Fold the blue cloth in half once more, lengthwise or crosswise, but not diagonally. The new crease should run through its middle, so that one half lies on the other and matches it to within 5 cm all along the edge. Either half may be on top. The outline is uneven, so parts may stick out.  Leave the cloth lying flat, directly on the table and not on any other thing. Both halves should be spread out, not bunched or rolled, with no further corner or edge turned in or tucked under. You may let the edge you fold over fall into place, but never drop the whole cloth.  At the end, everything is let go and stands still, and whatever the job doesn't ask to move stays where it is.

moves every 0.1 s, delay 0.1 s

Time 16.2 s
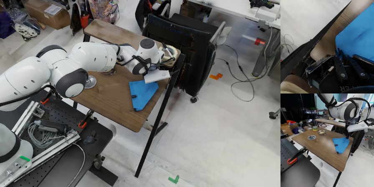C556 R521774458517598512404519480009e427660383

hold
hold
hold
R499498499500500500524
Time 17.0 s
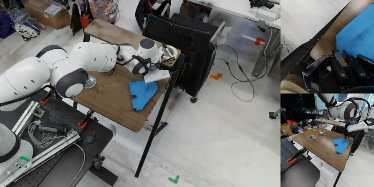C556 R521773458516598512404519479033e427657383

R465448483495500507500
R458441479495501508500
R454439477494501507500
R456448476495502506500
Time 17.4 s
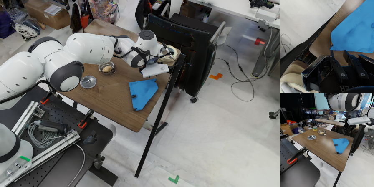C556 R514759457511599509403513477033e425646381

R460459477496502505500
R470475480497503504500
R478488484498503503500
R485496487499503502500
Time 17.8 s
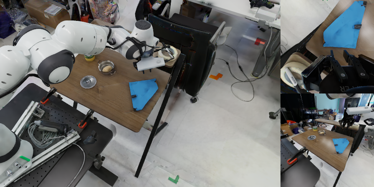C556 R507749454507600506403509476033e421634379

R490499490499503501500
R493498492500503501500
R494497493500503500500
R496496495
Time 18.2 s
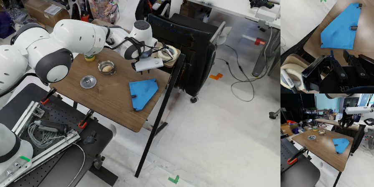C556 R505750452506600505403507477033e420632379

R497496497
R500497499
hold
R502501500
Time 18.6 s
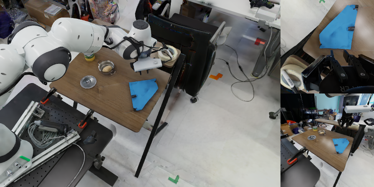C556 R504748451506600505403507478033e420630378

R502502501
R502502501
R502501501
R502501501
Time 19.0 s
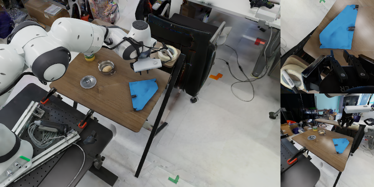C556 R504748451507600505403508479033e420630378

R502501501
R502501501
R501501501
R501501502
R501501502
R501501502
R501501502
R501501502
R501501502
R501501502
R501501501
R502501501
R502501501
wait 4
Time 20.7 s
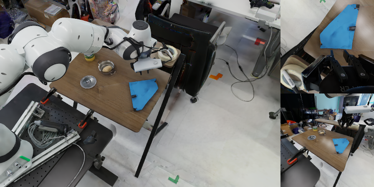C556 R504749451507600505403508479033e420630378

hold
hold
hold
hold
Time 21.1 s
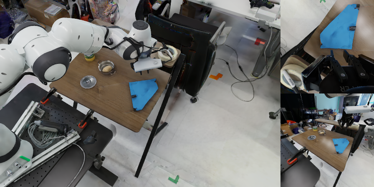C556 R504749451507600505403508479033e420630378

hold
hold
hold
hold
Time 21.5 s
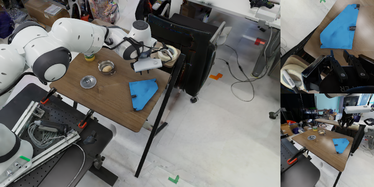C556 R504749451507600505403508479033e420630378

hold
hold
hold
hold
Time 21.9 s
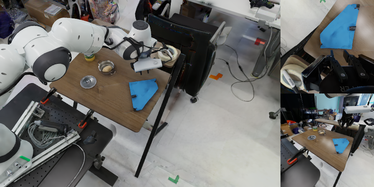C556 R504749451507600505403508479033e420630378

done
